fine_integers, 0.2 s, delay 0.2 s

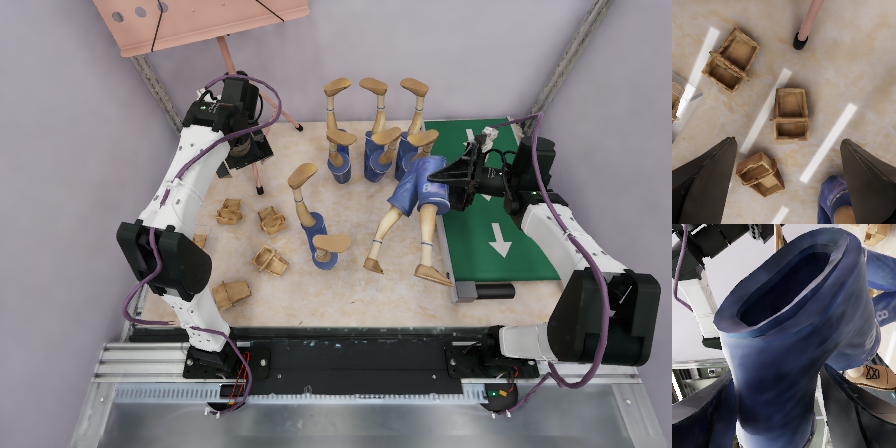R 310 -160 273, 33 94 -10, -3 -10 -99, 59. L 411 261 229, 49 28 -82, 49 -87 0, 76. Camera -117 19 860, 50 3 -87, 0 -100 -4
30985,-16047,27309,-16534,2839,-2604,5864,41131,26094,22898,-27711,-7237,-8599,7569

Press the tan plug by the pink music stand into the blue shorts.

30760,-12593,28290,-16235,-2919,-6730,1811,41458,33606,11047,-30605,-1375,-1451,7620
